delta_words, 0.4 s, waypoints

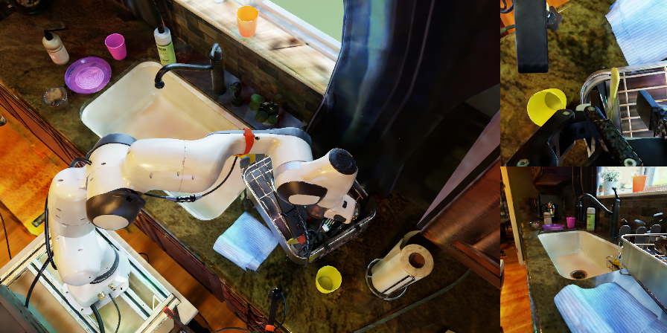R 145 1159 394, -17 98 -14, -39 6 92, 43. Camera 1409, 0 89 46, 100 -1 0

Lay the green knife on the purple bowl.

R left 12 down 77 near 1 tipaway 3 ccw 2 tipleft 1 open 1
